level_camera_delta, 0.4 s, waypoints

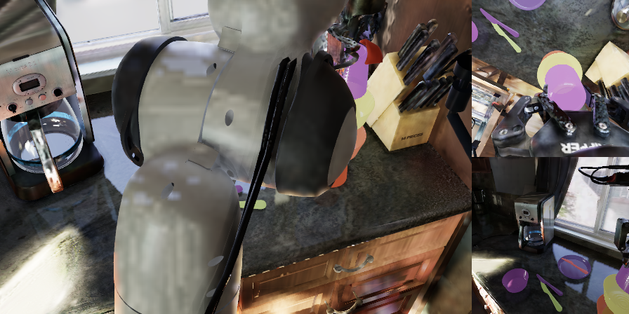R 208 552 773, 0 100 0, 69 0 73, 63. Camera 860, 0 72 69, 100 0 0

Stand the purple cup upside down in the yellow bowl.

R499520502500500500460
